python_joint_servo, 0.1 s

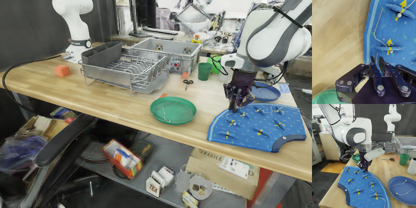R joints -11 33 9 -124 -9 157 -88, 554 -8 31, 0 0 -100, -100 -3 0, 16. Camera 179 524 414, 75 -38 -54, -44 -90 2
arm.servo_j([-0.192, 0.577, 0.160, -2.168, -0.150, 2.736, -1.532])
arm.gripper.move(0.016)

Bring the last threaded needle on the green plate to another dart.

arm.servo_j([-0.165, 0.559, 0.200, -2.111, -0.183, 2.649, -1.615])
